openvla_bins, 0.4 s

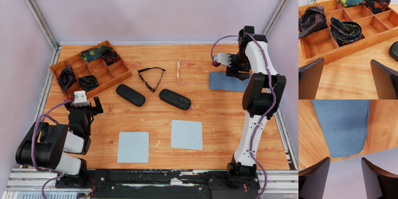R 433 -126 1054, 5 34 94, 13 -93 33, 59. L -279 1 1005, -13 -80 59, 99 -13 5, 88. Camera 959, -2 -50 -86

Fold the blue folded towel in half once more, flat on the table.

128 128 124 130 128 128 173 128 128 128 128 128 128 255
